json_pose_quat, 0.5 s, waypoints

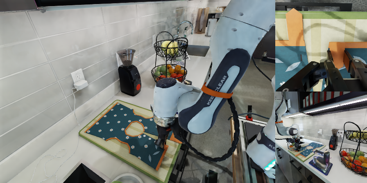R 416 149 33, 1 0 -100, 5 100 0, 25. Camera 301 537 603, 43 -72 -54, -88 -47 -7
{"arm": {"position": [0.416, 0.149, 0.033], "rotation": [0.003, 0.025, 1.000, 0.000], "gripper": 0.025}}

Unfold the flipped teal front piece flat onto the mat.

{"arm": {"position": [0.414, 0.148, 0.039], "rotation": [-0.001, 0.022, 1.000, -0.001], "gripper": 0.074}}
